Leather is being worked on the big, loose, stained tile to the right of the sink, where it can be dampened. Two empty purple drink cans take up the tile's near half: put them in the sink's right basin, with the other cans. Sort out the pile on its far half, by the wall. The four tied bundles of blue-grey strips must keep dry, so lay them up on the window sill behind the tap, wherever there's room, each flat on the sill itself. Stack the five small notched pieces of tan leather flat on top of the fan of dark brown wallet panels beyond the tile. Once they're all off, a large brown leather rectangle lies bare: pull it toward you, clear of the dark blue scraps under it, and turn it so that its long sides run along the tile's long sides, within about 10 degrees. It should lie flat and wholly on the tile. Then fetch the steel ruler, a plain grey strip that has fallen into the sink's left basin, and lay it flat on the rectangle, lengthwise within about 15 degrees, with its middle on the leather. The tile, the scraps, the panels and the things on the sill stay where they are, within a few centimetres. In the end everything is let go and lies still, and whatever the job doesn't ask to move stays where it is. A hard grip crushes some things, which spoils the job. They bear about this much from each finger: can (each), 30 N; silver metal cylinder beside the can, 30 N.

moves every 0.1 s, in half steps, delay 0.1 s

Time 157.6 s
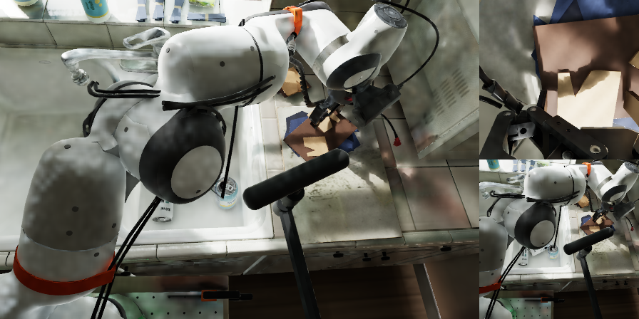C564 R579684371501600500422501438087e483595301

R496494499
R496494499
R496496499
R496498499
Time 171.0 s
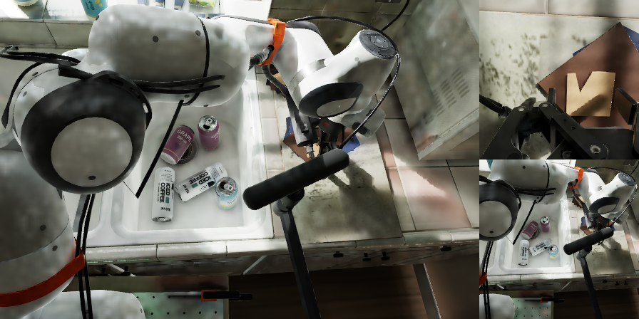C564 R569680345504600496489505599069e463581297

R505518514512496503500
R504512516512496503500
R504508516512496503500
R504508516512496501500
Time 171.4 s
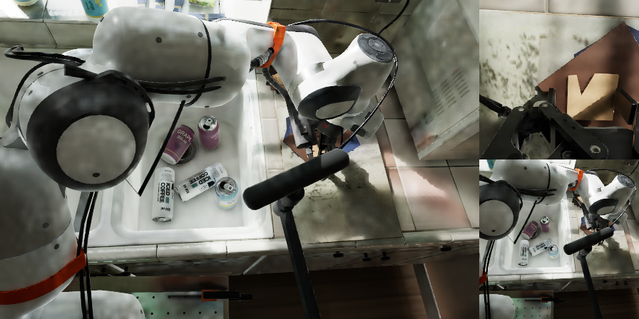C564 R570682345504600495488505599069e463582298

R504508516512496501500
R504508516512496503500
R502508509510498503500
R503506505506498502500
hold
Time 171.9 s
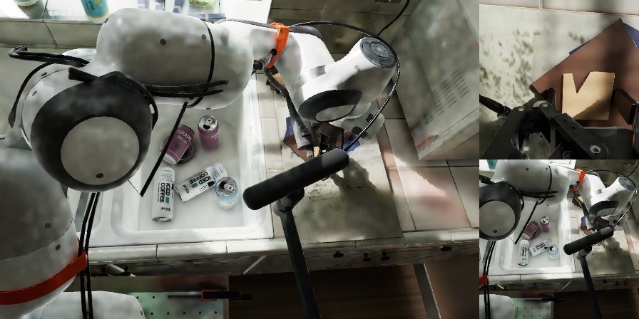C564 R570683347503600499487501599069e464582298

hold
R496498501
R496498501
R496498499
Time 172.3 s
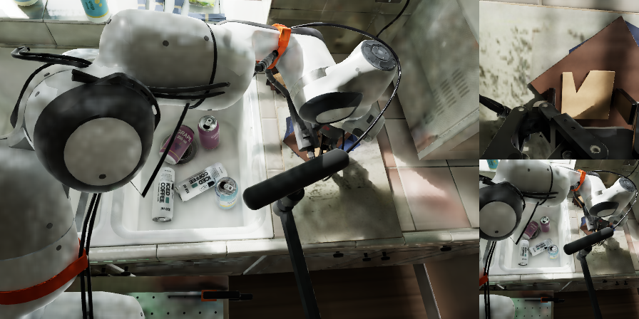C564 R571683347503600500486500599069e465582298

R496498499
R496498499
R496498499
R496498499
R496498499
R496498499
R496498499
R496498499
R496498499
R496498499
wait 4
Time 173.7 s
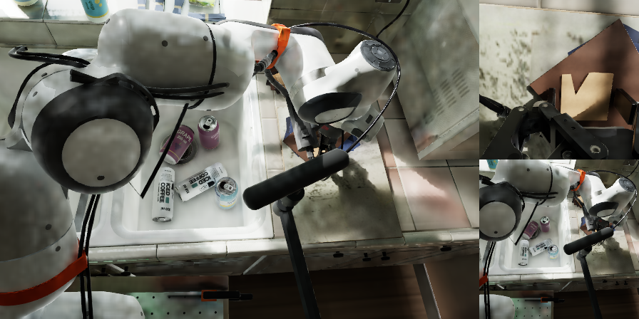C564 R570683347503600501486500599069e464582298

hold
R502500499498500499476
R502500499498500499476
R502500499498500499477
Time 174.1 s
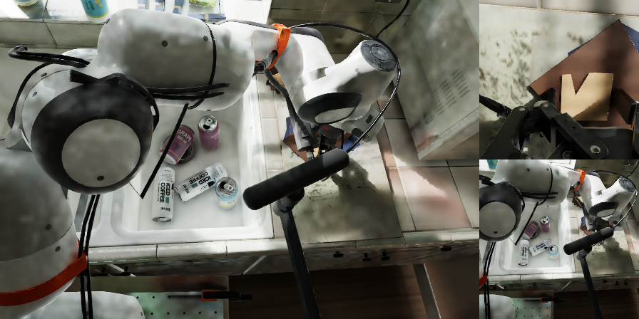C564 R570683347503600501486499599062e464582298

R501504496498502499490
R501504498498500499490
R501504498498500499490
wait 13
R502492499
R502482499
R499468510
R496452522499496502490
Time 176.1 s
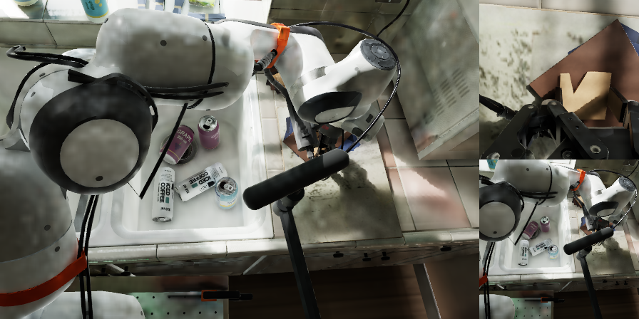C564 R570682347503600501486500599055e464582298

R486442558499490502490
R479434592499484502490
R473434623499480502490
R472438642499476502490
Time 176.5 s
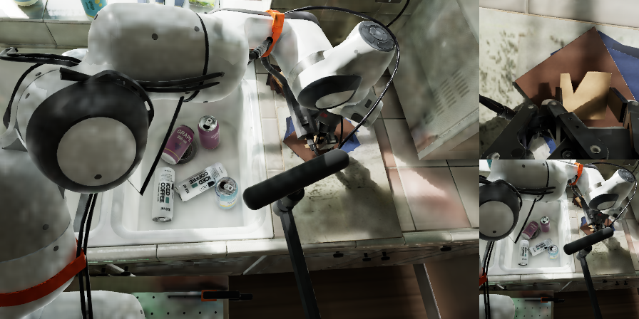C564 R567677355502600501480500598055e463582298

R477448645498476501490
R487454639498476501490
R496468629498480501490
R502476621499480502490
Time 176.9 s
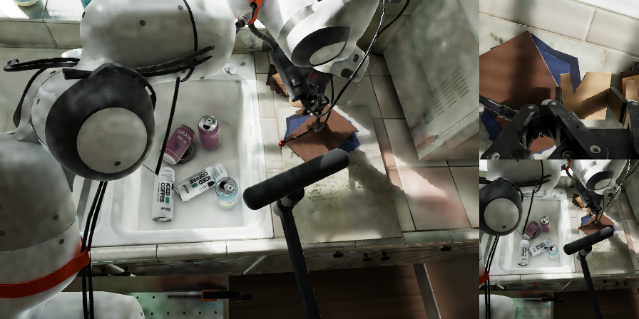C564 R559671375501600500466500594055e464587302

R504488613499482502490
R504496607501484504490
R503506596503486505490
R503514588505488505490
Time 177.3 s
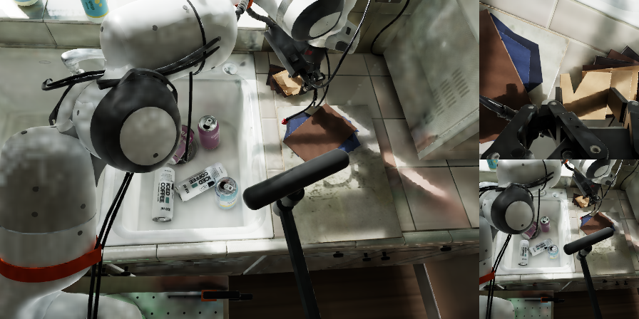C564 R557671390502600498457503590055e471597308

R504522568505490505490
R503526551507492506490
R503524534507496506490
R502518523509498506490
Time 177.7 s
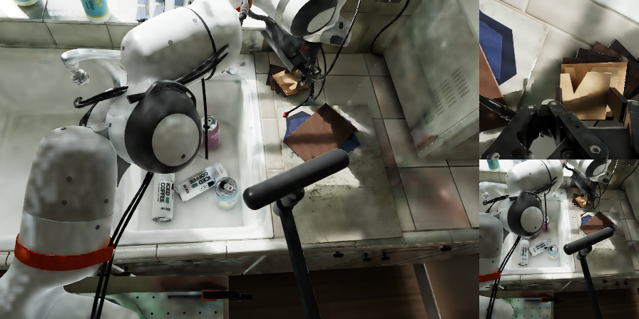C564 R557678398502600496452504587055e476606311

R503504519509500506490
R505496520511500505490
R505494520511500505490
R505494520511500505490
R505494520511500505490
R505494520511500505490
R505494520511500505490
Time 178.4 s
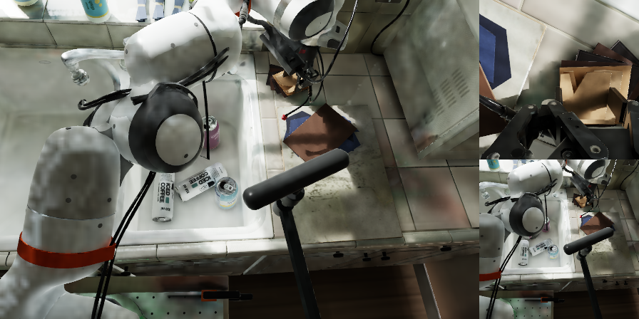C564 R557681398502600495451505587055e477608311

R504494518509500505490
R503492511507498504490
R502492509
R501492504
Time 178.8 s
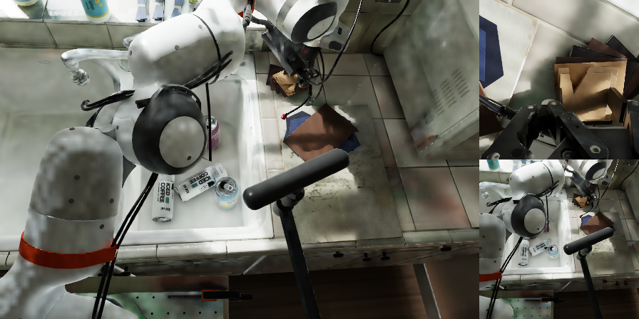C564 R557681400500600500452500588055e478609311

R500492500
R498494499
R497498497
R497500495
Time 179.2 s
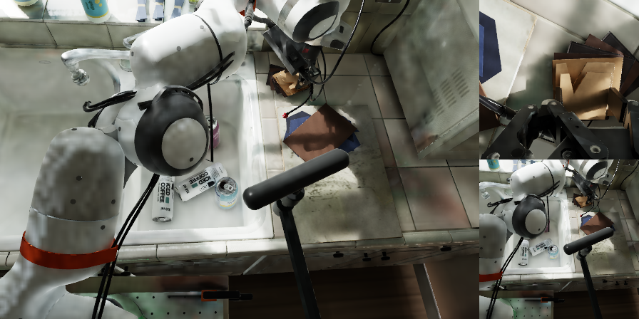C564 R557680401500600501451499587055e478609311

R497500495
R497500495
R499500496
hold
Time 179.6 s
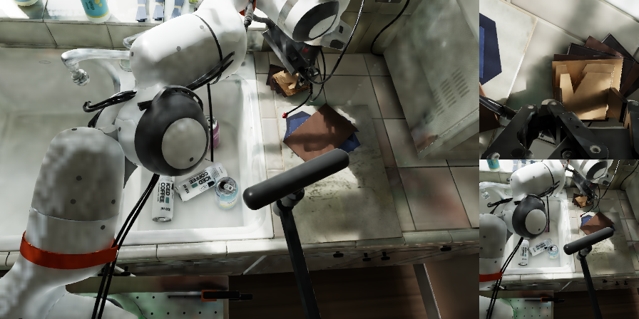C564 R557680401499600501451499587055e478609311

hold
hold
R501498498498500499521
R502498499498500499521
R502488499498500499521
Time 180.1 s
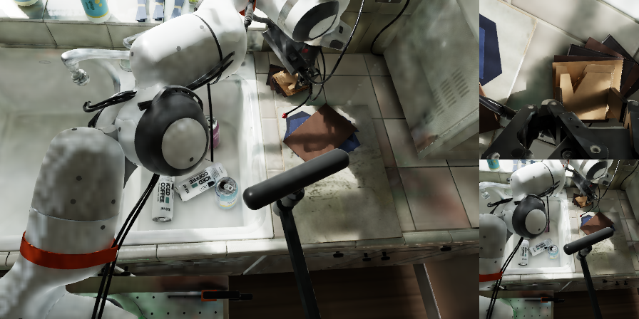C564 R557680401499600500451499587060e478609311

R504480499499500498511
R504460499
R503440497
R507432481
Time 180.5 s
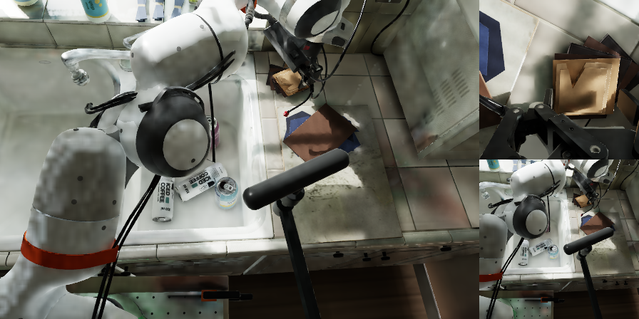C564 R557677401499600500450499587076e479608310

R511430466
R509444459
R506458456
R499476465
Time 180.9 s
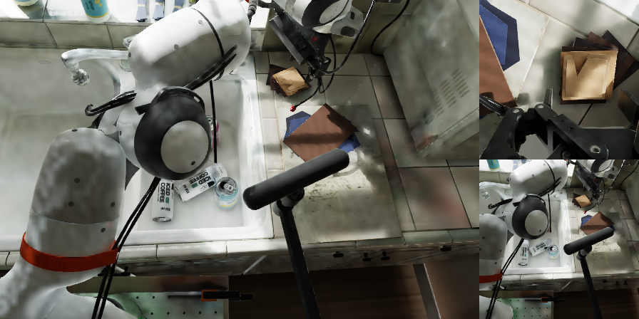C564 R559668399500600501450499587076e480606309

R493490471
R490496477
R489498480
R488498482
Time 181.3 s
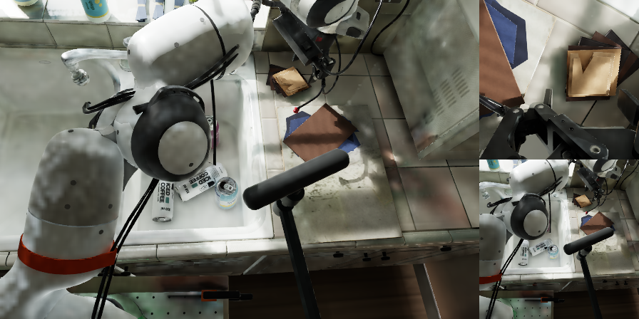C564 R561667397499600501451499587076e480604308

R488496484
R488498484
R492502485
R497506487
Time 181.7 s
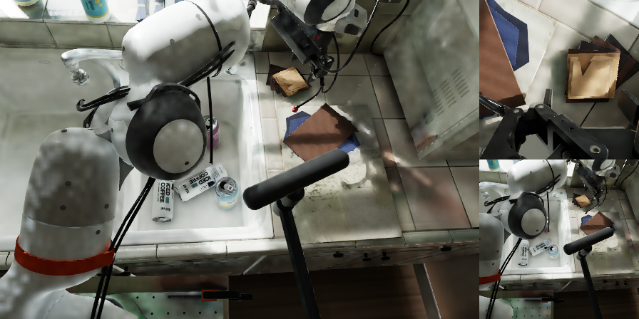C564 R559665396500600500450500587076e478603308

R505510491
R507508496
R506506502
R503502505
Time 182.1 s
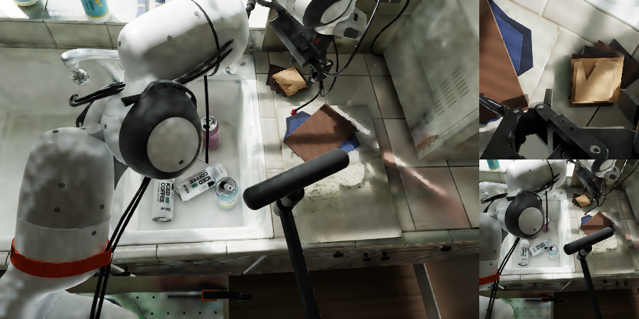C564 R559666394499600499451500587076e477601308

R502498507
R503498505
R503498505
R503498505
R503498505
R503498503
hold
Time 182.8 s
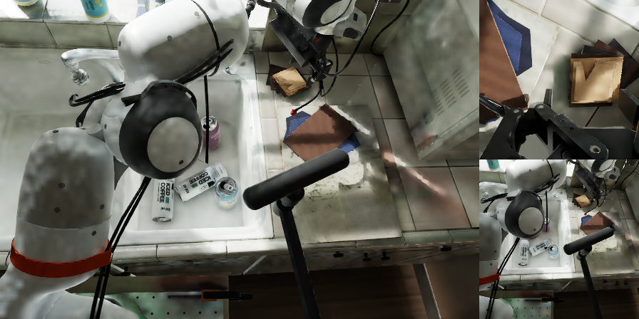C564 R558666394500600500451500587076e477601308

hold
R504502499
R502502499
hold
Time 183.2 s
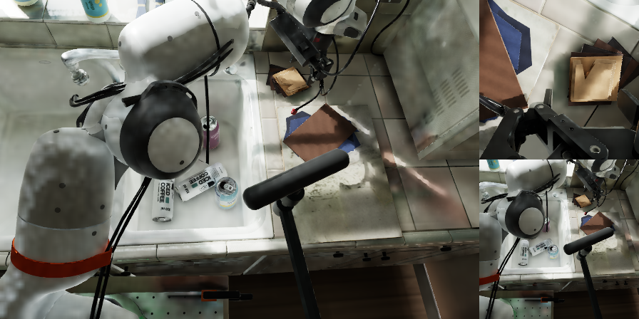C564 R559666394500600500451500587076e477601308

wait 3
R502506494e501504502
R508516479498496501500e495504503
R518528457493490502500e486502506
R528538429493482502500e475500510
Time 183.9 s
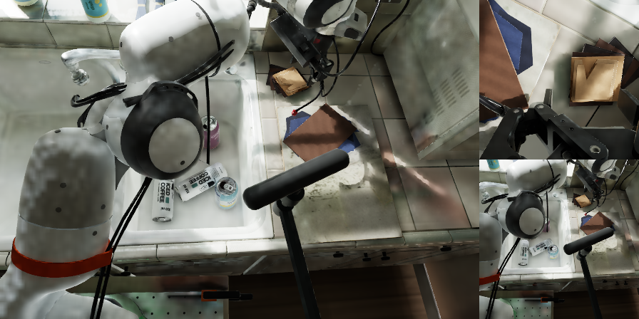C564 R560667393500600499450501587076e477601308

R533538408493478504500e461494512
R535530395497476503500e444488514
R532512389501476502500e434484513
R530492390506476500500e426480513
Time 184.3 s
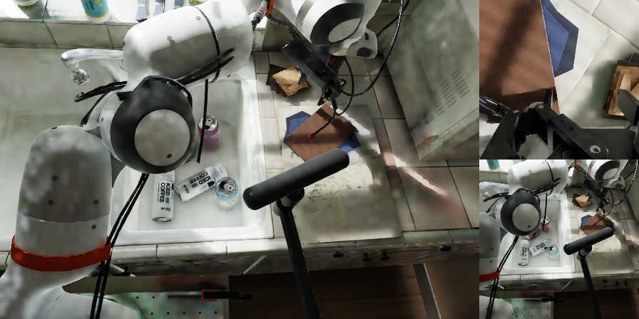C564 R567672380500600493440506580076e475602309

R526474395509478496500e425478511
R519462406514482495500e425478509
R512460425514486494500e432480506
R503468449514490495500e445484506
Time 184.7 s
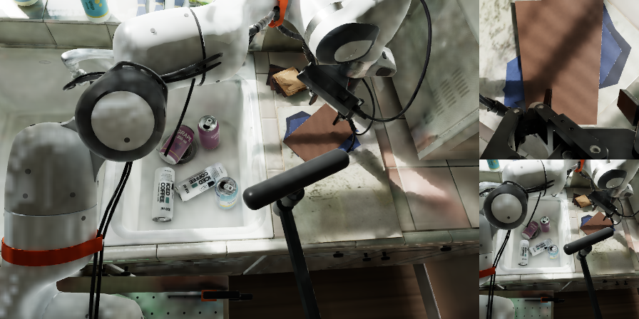C564 R573669364502600493431506572076e469601310

R497480472511494497500e458490503
R492492490511498497500
R492496498511500499500
R494496500509500498500
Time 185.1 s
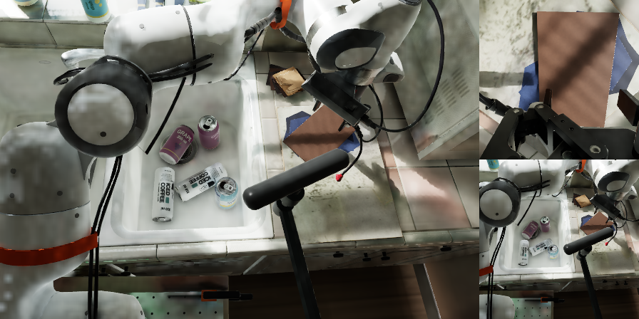C564 R574667359503600495428506570076e465599311

R498494501509500496500
R498492501509500496500
R499494498509502498500
R497498495
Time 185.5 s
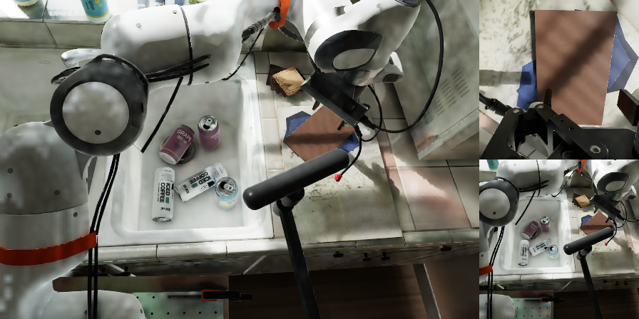C564 R574666360503600497428505569076e464599311

R499502496
hold
hold
hold
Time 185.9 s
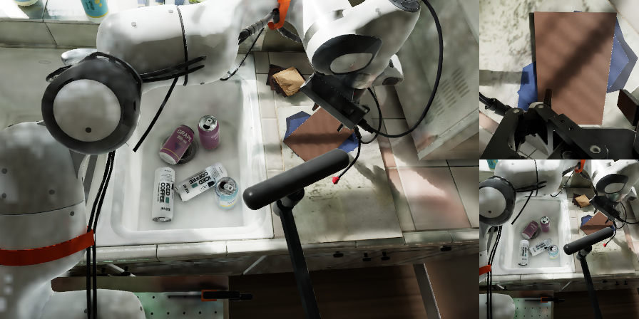C564 R573666359504600499429503570076e462599311

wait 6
R499510502
R499518502
R499542502500498500500
R502560499
R504572495
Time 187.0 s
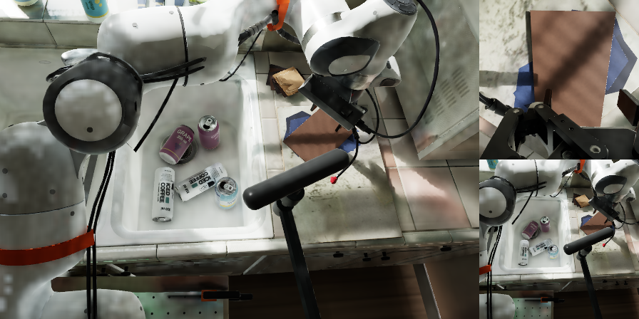C564 R573669360503600499428503570076e462600311

R505576491
R505568491
R504558493
R504544493
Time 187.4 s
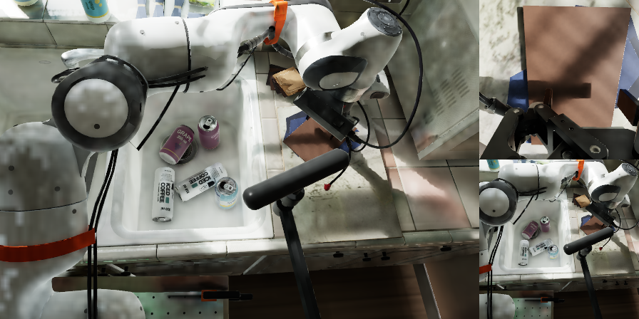C564 R573680360503600499428503570076e462603313

R504536495
R504526495
R504522495
R504520495
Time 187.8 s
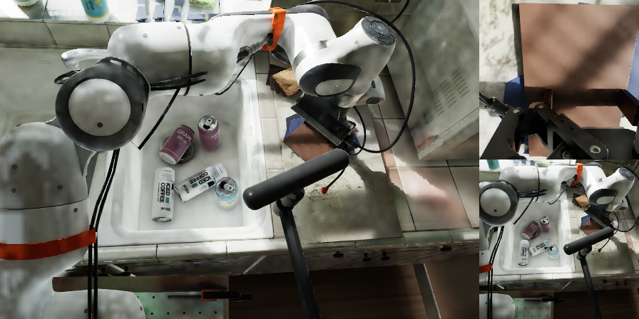C564 R573683360504600499428503569076e461605314

R504520495
R504520495
R504520495
R504520495
R504520495
R504520495
R504520495
R505520489500496500500
R509520482500494500500
R515520467498486499500
R521520454498482499500
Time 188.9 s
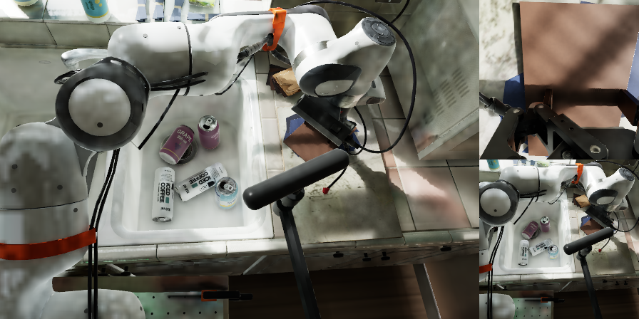C564 R574683360504600499426503567076e461605314

R529520433498474499500
R533520418498470501500
R533520408495468503500
R533524403495466503500
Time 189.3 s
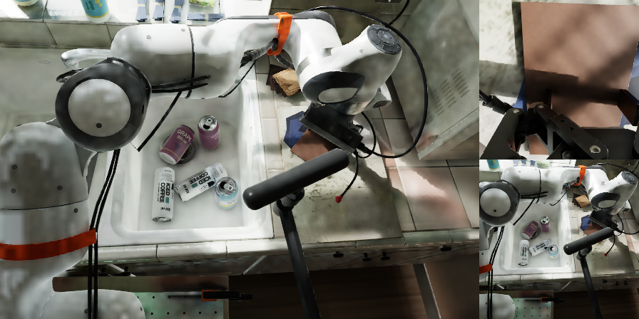C564 R578683355505600501418504557076e462604314

R531520403495464503500
R529522402493464502500
R527522402493464502500
R527522402493464502500
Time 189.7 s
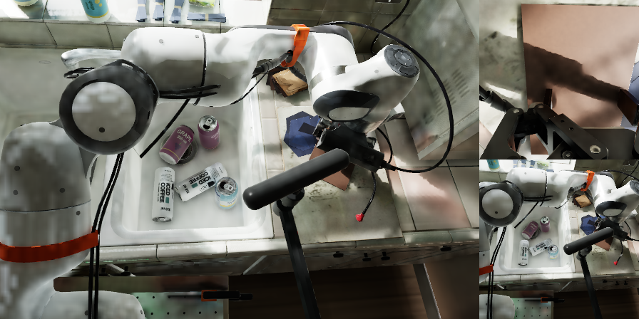C564 R583683345506600502409504541076e465602312

R525524401491464504500
R523526407491466504500
R515524423491474504500
R510524434493476504500
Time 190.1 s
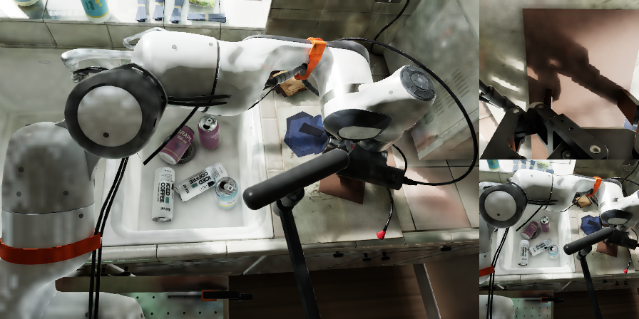C564 R588683335506600503403505524076e468601311

R505526443493478504500
R505524445493480504500
R502524447493484504500
R501526451493486504500
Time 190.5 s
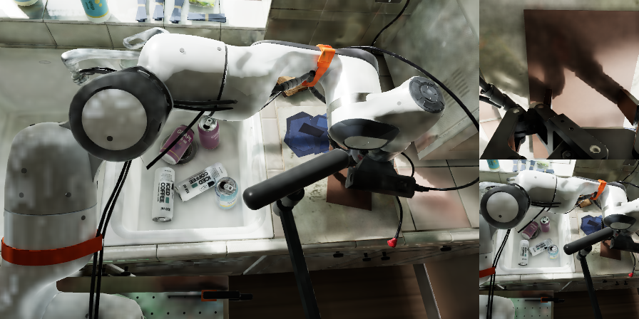C564 R591683330506600503401505515076e469600310

R500528452493488504500
R500530452493488504500
R501528451491488504500
R500528452491488504500
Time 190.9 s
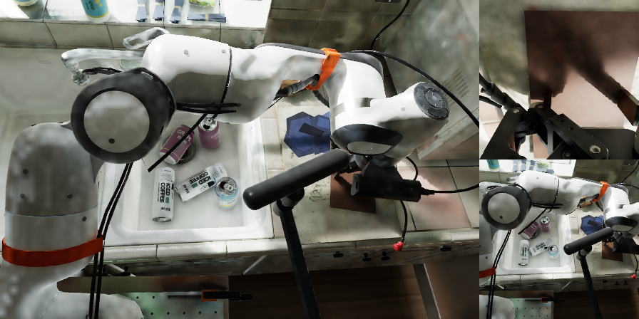C564 R592683328506600503401506509076e470599309

R498528456491492504500
R496528462493494504500
R493526465493496504500
R492526467493496504500
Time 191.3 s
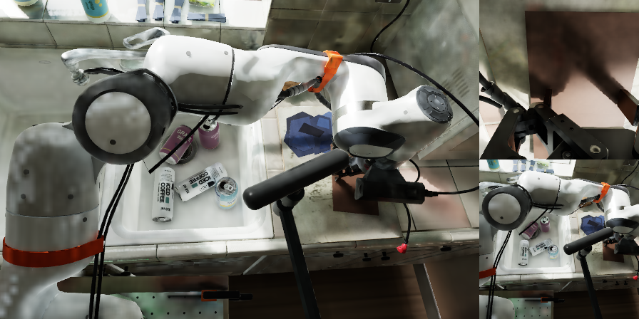C564 R593683326506600503400506506076e471599309

R500500500500500500500
hold
hold
hold
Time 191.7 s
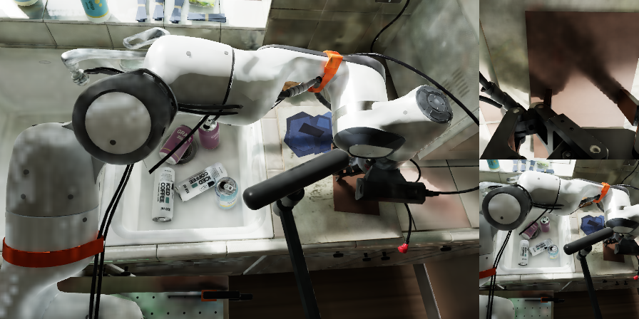C564 R593683326507600503400507506076e471599309

R496502499
R494502498e500502500
R495502496e499502502
R495502496
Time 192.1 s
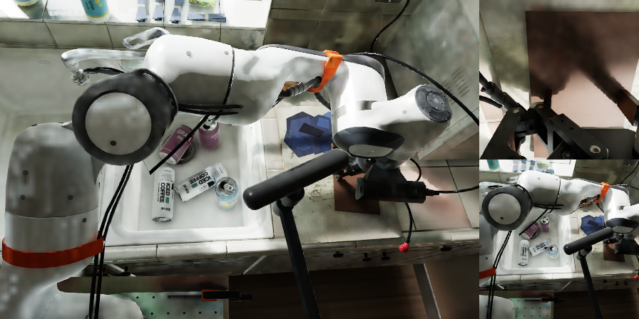C564 R593683327507600503400507506076e471598308

R495502496
R495502496
R495502496
R495502496
R494506490496500507500
R494510484491498510500
R498512468492494508500
R503512457493490504500
R506512441493484502500
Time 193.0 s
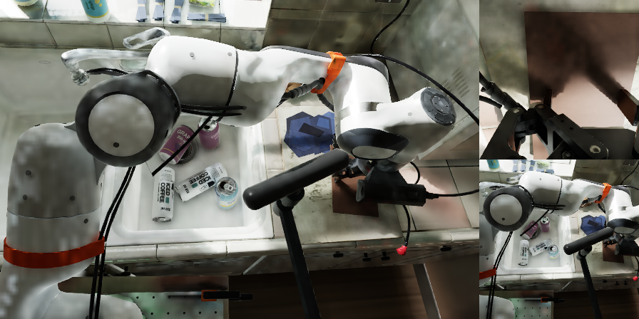C564 R592683325504600503400504506076e472598308

R507510429494482500500
R504510433494484500500
R501510434494486500500
R502508440494486498500
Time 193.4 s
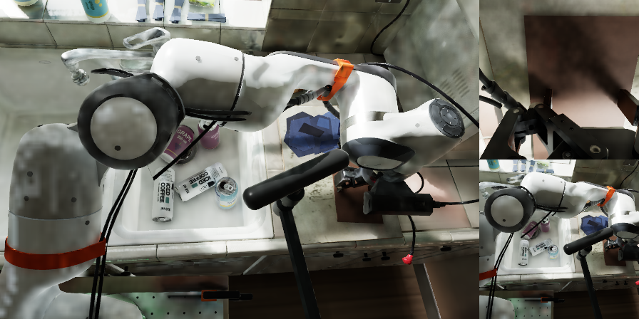C564 R593684319502600502400502500076e473598307

R501506444494486498500
R501506451494488498500
R500506454494490498500
R502504463495492496500
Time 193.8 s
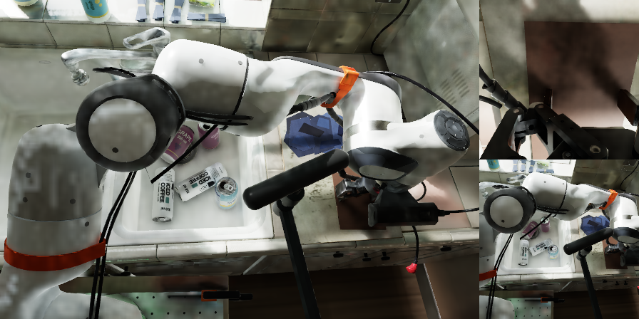C564 R593684313502600502400502496076e474596306

R501504465497492497500
R500502463497492497500
R500504461494492498500
R502502463494492498500
